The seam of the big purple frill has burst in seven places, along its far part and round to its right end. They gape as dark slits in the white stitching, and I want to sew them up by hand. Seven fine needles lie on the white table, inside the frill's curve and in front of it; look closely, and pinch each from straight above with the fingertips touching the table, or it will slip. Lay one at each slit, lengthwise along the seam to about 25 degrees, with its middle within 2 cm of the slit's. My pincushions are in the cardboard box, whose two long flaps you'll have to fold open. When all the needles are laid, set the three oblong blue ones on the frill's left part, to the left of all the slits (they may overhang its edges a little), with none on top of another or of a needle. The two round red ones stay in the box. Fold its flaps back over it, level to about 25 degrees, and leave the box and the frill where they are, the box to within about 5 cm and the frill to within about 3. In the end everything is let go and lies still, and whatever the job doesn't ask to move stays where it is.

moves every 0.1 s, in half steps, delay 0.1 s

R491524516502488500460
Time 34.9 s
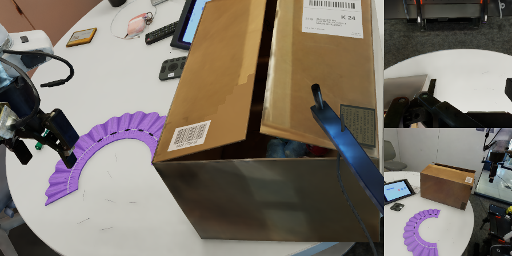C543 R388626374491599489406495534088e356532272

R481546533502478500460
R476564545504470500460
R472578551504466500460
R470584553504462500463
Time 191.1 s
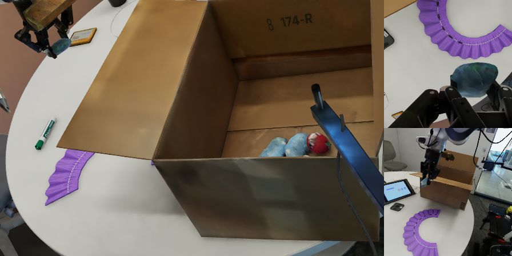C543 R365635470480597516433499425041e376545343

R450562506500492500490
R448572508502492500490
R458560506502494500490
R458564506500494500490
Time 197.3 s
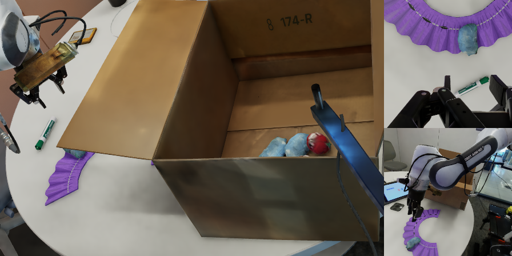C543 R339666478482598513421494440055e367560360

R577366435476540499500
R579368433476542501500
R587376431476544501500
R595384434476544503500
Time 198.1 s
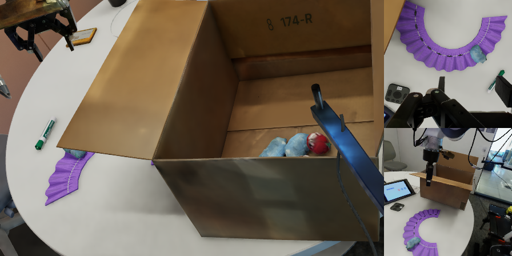C543 R367633466486599502403487481072e371546346

R578460449480532505500
R550474460484522505500
R551480462486520505500
R556482460486522503500
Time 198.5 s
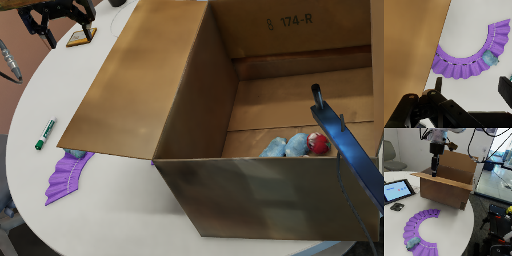C543 R380628460486599498401486498074e374545344

R568480455484524503500
R554482460488518504500
R558484460488518506500
R560486458488520506500
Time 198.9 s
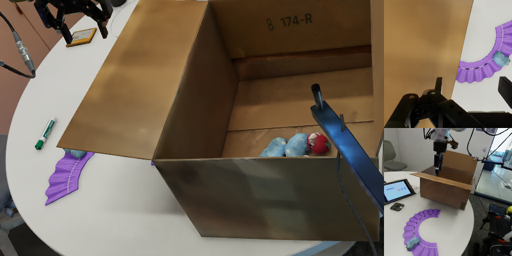C543 R392626456486599495401487511074e377545343

R570488453486524505500
R553490462488518506500
R555492462488518506500
R557492462488520506500
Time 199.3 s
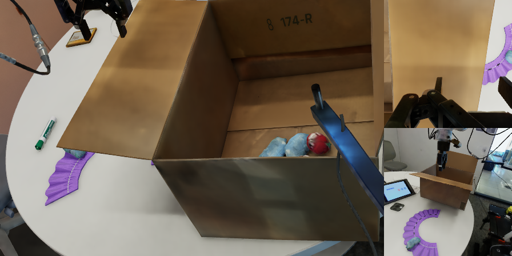C543 R403626451485599492403487521074e379545342

R568494459486522505500
R551496468488518506500
R555500470488520508500
R559504470488522508500
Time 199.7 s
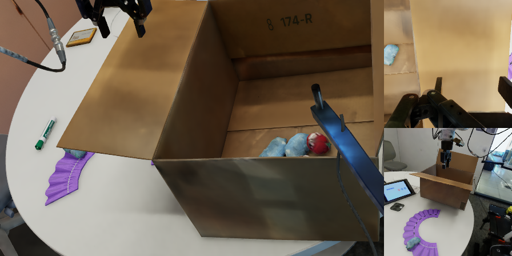C543 R413625446485598490406489532074e382545341

R569506467486524507500
R555504474488518506500
R557510476488520506500
R557516476488522506500
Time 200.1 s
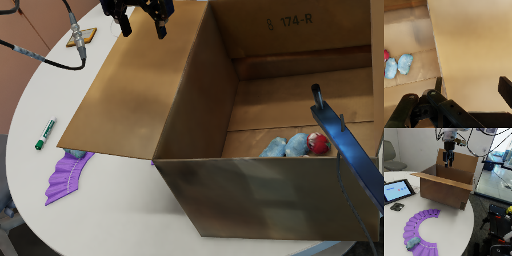C543 R426626441483598487411490544074e386547342

R565522470486526507500
R551520476488520508500
R551530478486524507500
R551538478486526507500
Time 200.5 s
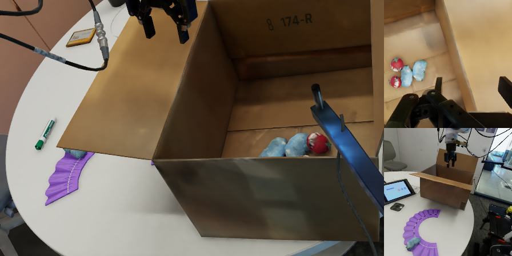C543 R435629437481597485416492554074e389549344

R555546476484530507500
R555558478484532507500
R551568478484534507500
R545574482484534507500
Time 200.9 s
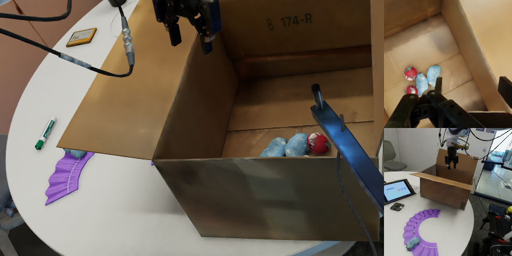C543 R446637433478596482427497569074e394554347

R535582485486528507500
R526586489490522506500
R522590493492518506500
R516568501496512504500
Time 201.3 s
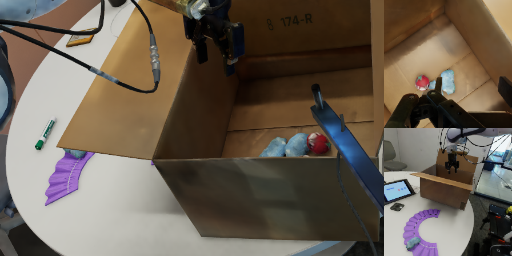C543 R451648430475594479436500577074e398560350

R512572502498508504500
R510576504
R508588504
R504574502
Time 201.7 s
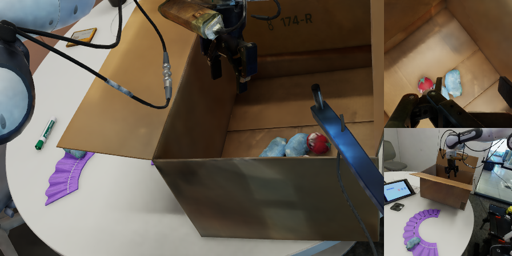C543 R453659429474594478439502579074e401564352

R502580500
R502584498
R502594496
R500576496
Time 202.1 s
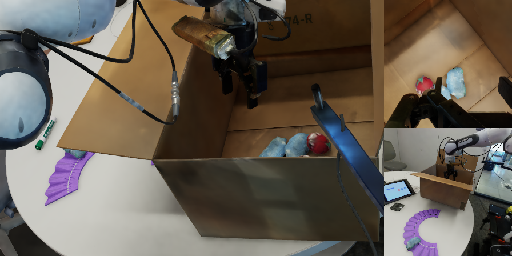C543 R455672429474594478440503580074e403569355

R500582496502498506500
R500584496504496506500
R502590498504496506500
R500576498504496506500
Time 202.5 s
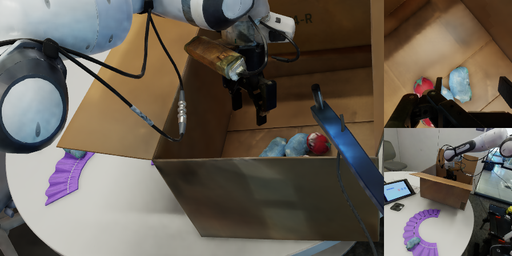C543 R457684428474594477441503581074e404574357

R498570498504496506500
R496560500504496506500
R496552502506494506500
R496546504506494506500
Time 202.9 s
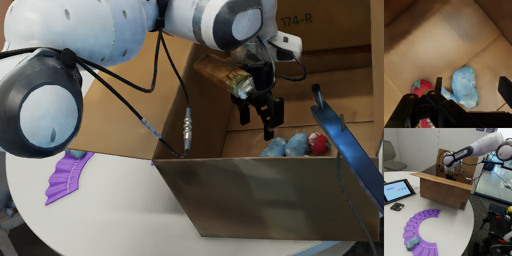C543 R457693427475594477441504581074e406578358

R496540504506494506500
R494534504504496508500
R494530504504496508500
R496528506504496508500
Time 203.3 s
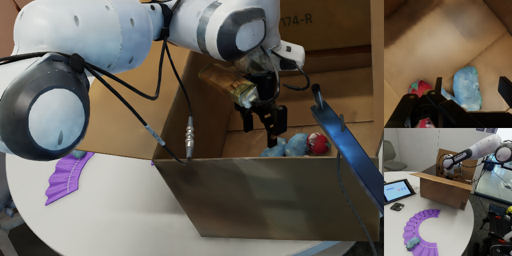C543 R457698427475594477441504581074e406581359

R496528506506494506500
R496528508506494506500
R494524508506494506500
R494518506504496508500
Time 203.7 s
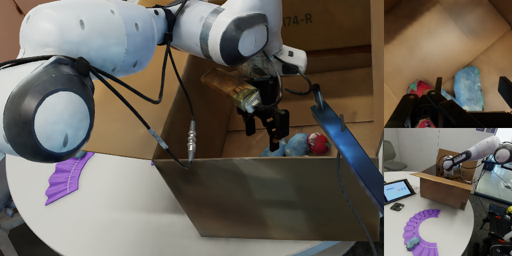C543 R458701427475594477441504581074e406582359

R494512508504496508500
R494508508506496508500
R492506506504496508500
R492506504504496508500
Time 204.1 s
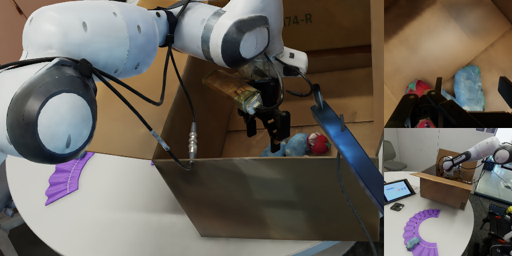C543 R458701427475594477441504581074e407583360

R492506504504496506500
R494504502502496506500
R496502500
hold
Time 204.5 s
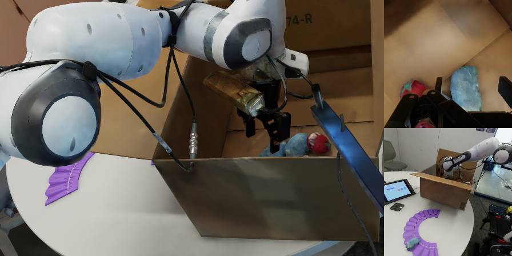C543 R457702428473594479440500580074e408584359

R496498498
R496496496
R496496496
R498498498
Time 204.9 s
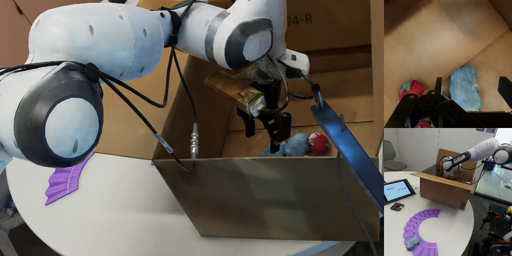C543 R457702428472594479439500579074e408585359

hold
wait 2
R502520498
R502542498500496498500
R502558498
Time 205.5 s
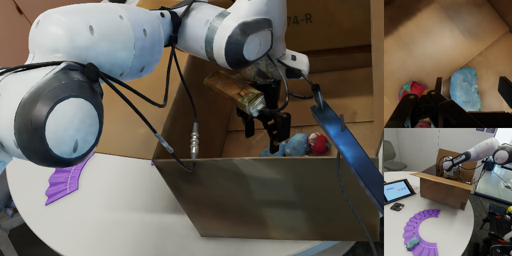C543 R457703428472593478439500579074e408585360

R504566502
R508564508
R510556512
R512544512504500496500
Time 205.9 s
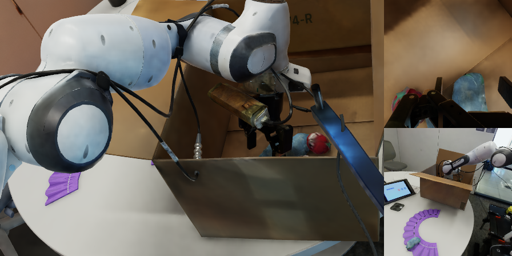C543 R455712426471593476438501578074e409590361

R511534514504500496500
R513524515504500496500
R512520512506500496500
R512514510504500496500
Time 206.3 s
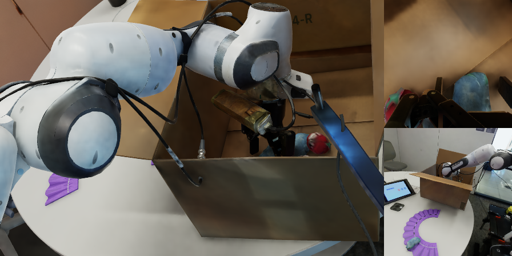C543 R456715426471593476438501578074e409593361

R510510510504500496500
R510508510504500496460
R510508510504500496460
R508508508504500496460
